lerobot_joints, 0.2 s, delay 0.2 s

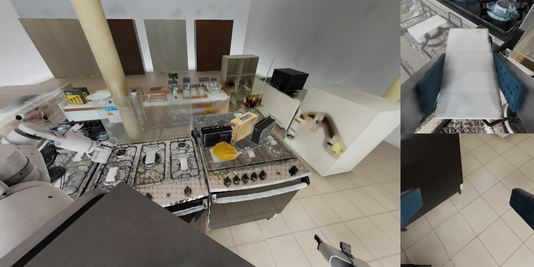R joints -100 78 101 -96 24 44 -14, 505 -413 -23, 72 1 -70, 2 -100 0, 94. L joints 5 11 53 -84 -24 59 -142, 314 969 120, 10 82 -57, 99 -12 2, 44. Torso joints 368. Base. Head 28 38. Camera 49 25 771, 70 38 -60, 48 -88 0
{"right_j1.pos": -99.8, "right_j2.pos": 77.6, "right_j3.pos": 100.6, "right_j4.pos": -96.2, "right_j5.pos": 24.2, "right_j6.pos": 43.6, "right_j7.pos": -14.4, "right_grip.pos": 100, "left_j1.pos": 4.6, "left_j2.pos": 11.4, "left_j3.pos": 52.7, "left_j4.pos": -84.2, "left_j5.pos": -24.2, "left_j6.pos": 58.8, "left_j7.pos": -141.7, "left_grip.pos": 47, "t1.pos": 368.0, "forward.pos": 0.0, "left.pos": 0.0, "turn_left.pos": 0.0, "pan.pos": 27.9, "tilt.pos": 37.8}

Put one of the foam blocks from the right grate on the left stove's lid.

{"right_j1.pos": -99.8, "right_j2.pos": 77.6, "right_j3.pos": 100.6, "right_j4.pos": -96.2, "right_j5.pos": 24.2, "right_j6.pos": 43.6, "right_j7.pos": -14.4, "right_grip.pos": 100, "left_j1.pos": 4.4, "left_j2.pos": 11.3, "left_j3.pos": 54.3, "left_j4.pos": -82.5, "left_j5.pos": -23.7, "left_j6.pos": 56.0, "left_j7.pos": -142.4, "left_grip.pos": 0, "t1.pos": 368.0, "forward.pos": 0.0, "left.pos": 0.0, "turn_left.pos": -0.1, "pan.pos": 27.9, "tilt.pos": 37.8}
